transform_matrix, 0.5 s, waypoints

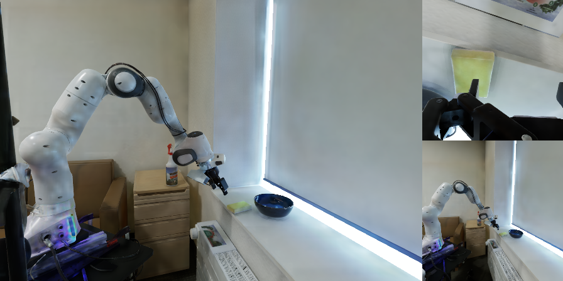R 554 -400 137, 43 -19 -88, 45 89 3, 89. Camera -390 -822 528, 88 45 -12, 45 -89 2
matrix: -0.782 0.452 0.429 0.554 0.410 0.892 -0.192 -0.400 -0.469 0.026 -0.883 0.137; gripper: 0.089

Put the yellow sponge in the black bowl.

matrix: -0.743 0.522 0.418 0.559 0.452 0.853 -0.262 -0.470 -0.493 -0.006 -0.870 0.131; gripper: 0.090
